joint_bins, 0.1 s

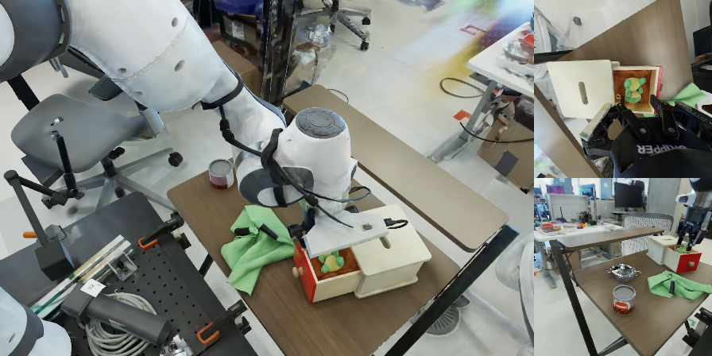R joints 11 25 -22 -127 18 158 -96, 565 -133 118, 12 -6 -99, -93 33 -14, 59. Camera 224 -409 806, 38 54 -75, 82 -57 0

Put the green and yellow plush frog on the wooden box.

127 129 129 128 128 129 128 174
